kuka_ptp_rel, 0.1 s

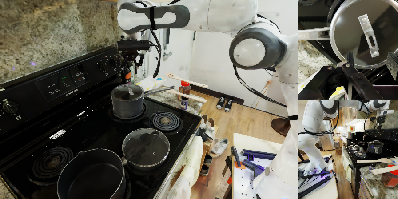R joints -13 32 0 -64 0 99 42, 714 -166 292, 5 -1 -100, 81 58 3, 52. Camera 329 504 652, 32 -76 -57, -92 -39 0

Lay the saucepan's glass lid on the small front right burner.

PTP_REL {A1 0.02, A2 1.13, A3 0.30, A4 1.12, A5 -0.33, A6 -0.39, A7 -3.38}
GRIP(51.9)
